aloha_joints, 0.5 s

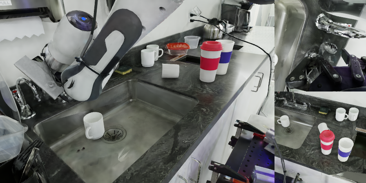R joints 55 46 -33 -98 11 182 97, 760 348 111, 74 9 -67, 61 32 72, 51. Camera 113 582 384, 59 -66 -46, -76 -65 -4
[0.967, 0.811, -0.582, -1.703, 0.197, 3.177, 1.686, 0.60]

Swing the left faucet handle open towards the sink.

[0.929, 0.840, -0.545, -1.660, 0.205, 3.158, 1.680, 0.59]
